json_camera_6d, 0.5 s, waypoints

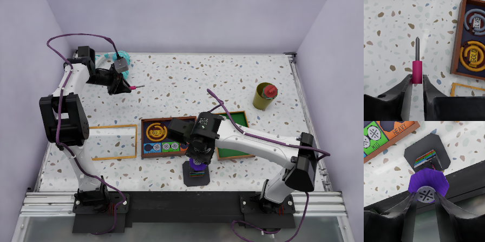R 57 125 842, 10 22 97, 91 38 -17, 29. L -215 -135 1004, 82 5 57, 28 84 -47, 14. Camera 964, 1 -48 -88
{"right": {"position": [0.057, 0.125, 0.842], "rotation": [0.406, -0.900, 0.161, 0.909, 0.379, -0.174], "gripper": 0.029}, "left": {"position": [-0.215, -0.135, 1.004], "rotation": [0.499, -0.547, -0.672, 0.276, 0.836, -0.474], "gripper": 0.014}}

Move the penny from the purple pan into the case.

{"right": {"position": [0.057, 0.119, 0.837], "rotation": [0.405, -0.899, 0.167, 0.909, 0.376, -0.177], "gripper": 0.000}, "left": {"position": [-0.215, -0.135, 1.004], "rotation": [0.502, -0.541, -0.674, 0.264, 0.839, -0.476], "gripper": 0.000}}
